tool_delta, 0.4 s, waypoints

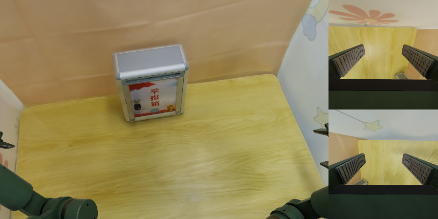R 443 782 325, -3 84 54, 23 53 -82, 85. L -423 785 274, -2 95 30, -14 -30 94, 85. Camera 953, 0 87 50, 100 0 0

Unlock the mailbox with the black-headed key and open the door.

R455379482518509464500
